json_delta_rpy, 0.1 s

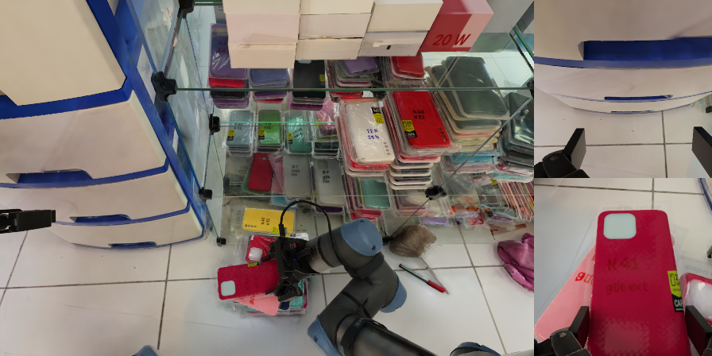R 330 -19 107, -9 65 -75, 99 13 0, 80. L 368 393 426, 47 0 -88, 3 -100 2, 88. Camera 162 -19 916, 50 -1 -87, -1 -100 0

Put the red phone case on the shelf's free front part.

{"right": {"position": {"x": -0.5, "y": -0.2, "z": 4.5}, "grip": 0.79}}
